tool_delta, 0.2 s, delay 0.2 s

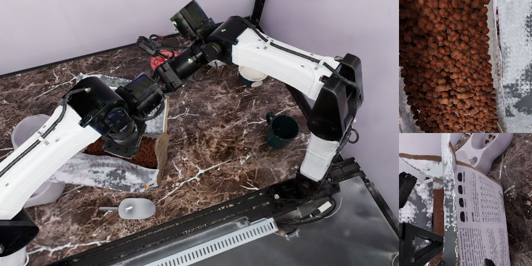R -114 530 376, -80 52 -31, 15 66 74, 31. L -165 589 263, -9 98 20, 29 -17 94, 28. Camera 790, 1 90 44, 100 -1 0

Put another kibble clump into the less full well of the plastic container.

R500500500500500500499 L498491519507504500499
